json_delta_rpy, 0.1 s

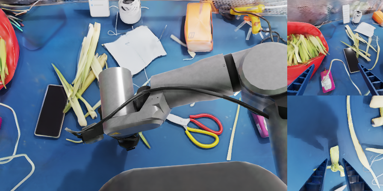R 298 37 41, 1 0 -100, 96 28 1, 33. L 334 413 245, 74 -31 -60, -37 -93 3, 101. Camera 134 3 779, 35 -3 -94, -7 -100 0

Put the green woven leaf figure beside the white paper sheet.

{"right": {"position": {"x": -0.4, "y": -0.4, "z": -3.8}, "grip": 0.34}}
